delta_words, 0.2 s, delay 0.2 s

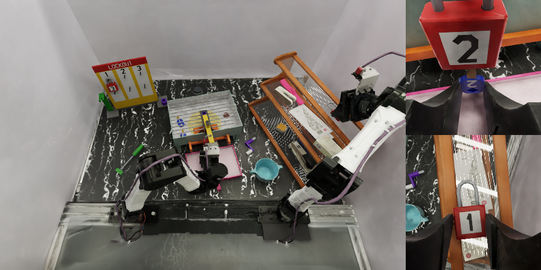R 465 627 470, -21 64 73, 96 -2 29, 44. L 6 922 469, -6 13 99, 100 3 5, 27. Camera 962, -2 86 52, 100 2 0

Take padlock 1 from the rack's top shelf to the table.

R right 1 up 1 tipaway 0 close 44 L close 27
